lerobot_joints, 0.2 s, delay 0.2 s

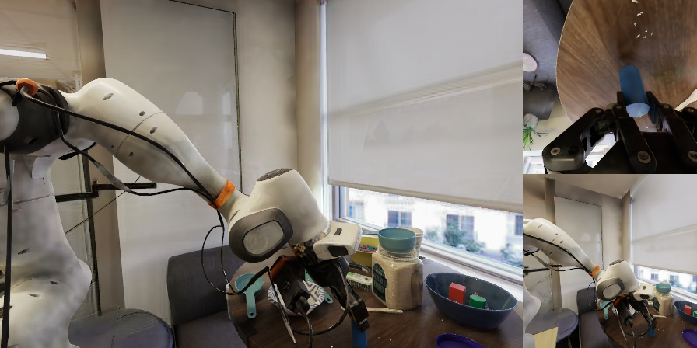R joints -10 -6 -11 -140 -2 163 -2, 554 -203 71, 47 -15 -87, 28 96 -2, 29. Camera 172 -563 407, 43 90 -8, 90 -43 -2
{"j1.pos": -9.9, "j2.pos": -6.4, "j3.pos": -10.6, "j4.pos": -140.0, "j5.pos": -2.5, "j6.pos": 162.9, "j7.pos": -1.8, "grip.pos": 33}

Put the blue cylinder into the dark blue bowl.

{"j1.pos": -7.0, "j2.pos": 2.0, "j3.pos": -13.9, "j4.pos": -121.1, "j5.pos": 12.2, "j6.pos": 149.3, "j7.pos": -26.6, "grip.pos": 0}
